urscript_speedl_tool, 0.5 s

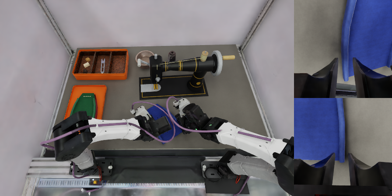R 148 815 298, -32 80 51, 85 0 53, 26. L 11 825 268, 7 87 48, 82 -33 47, 27. Camera 858, -3 87 49, 100 4 0

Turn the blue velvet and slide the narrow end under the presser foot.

speedl(in_tool([-0.009, 0.001, 0.011, 0.00, 0.00, 0.00]), a=5) # right
rq_move(184) # right
speedl(in_tool([-0.006, -0.005, 0.013, 0.00, 0.00, 0.00]), a=5) # left
rq_move(179) # left
